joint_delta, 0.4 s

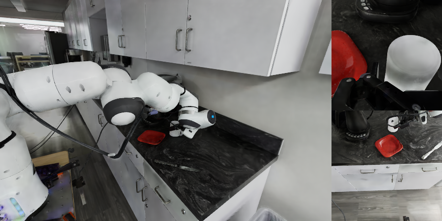R joints -18 77 34 -58 27 121 65, 749 199 52, -1 84 -54, 100 1 0, 88. Camera 178 -562 545, 51 78 -37, 84 -54 2

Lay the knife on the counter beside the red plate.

R464454504458499484502499
